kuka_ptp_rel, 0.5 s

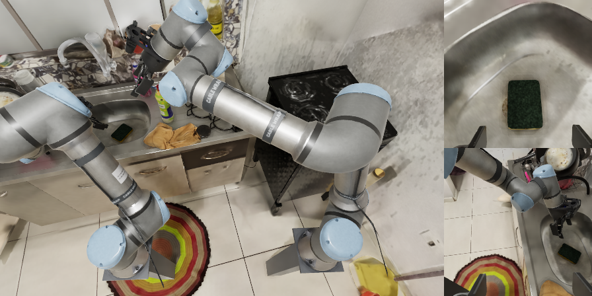R joints -33 -112 -65 -56 113 -29, 444 281 494, -4 67 -74, 100 6 0, 88. L joints -45 -125 -105 -32 59 75, 634 609 59, 44 -29 -85, -54 -84 0, 87. Camera -128 30 1039, 52 -3 -85, -3 -100 2

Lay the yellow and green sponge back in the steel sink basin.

END
